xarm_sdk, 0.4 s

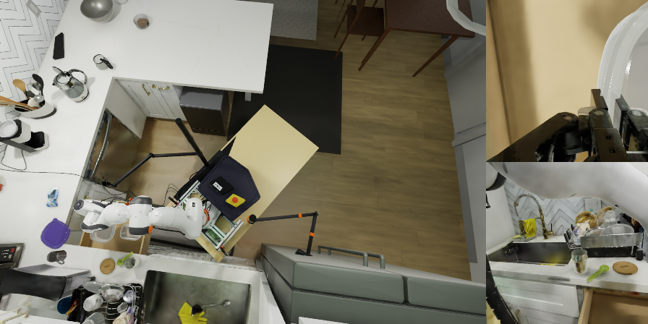R 461 -509 -42, 15 11 -98, 82 54 19, 11. Camera -145 292 1781, -21 -19 -96, -68 74 0
arm.set_servo_cartesian([460.6, -509.0, -42.3, 169.2, -0.7, 123.3])
arm.set_gripper_position(105)

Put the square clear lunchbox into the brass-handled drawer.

arm.set_servo_cartesian([484.2, -523.2, -104.1, 167.6, 0.2, 125.2])
arm.set_gripper_position(0)
